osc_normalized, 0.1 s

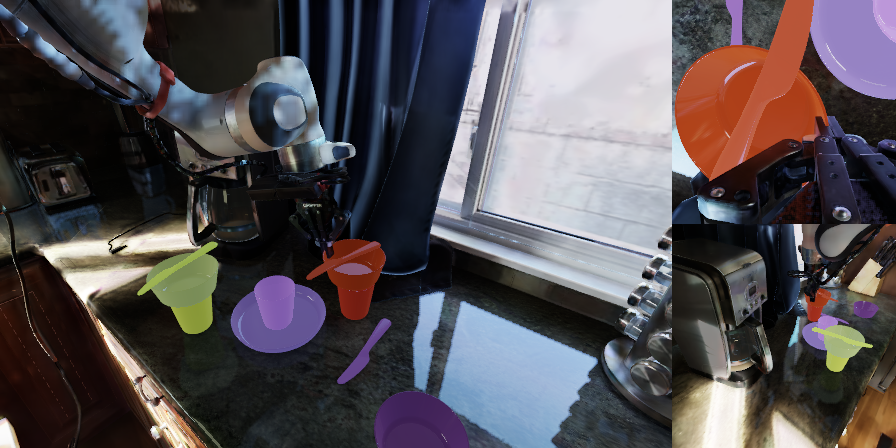R 616 -32 135, 6 -24 -97, -20 95 -24, 3. Camera 204 -396 487, 68 57 -47, 64 -77 0

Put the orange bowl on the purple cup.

[-0.051, 0.043, 0.012, 0.007, 0.002, 0.013, 1.00]
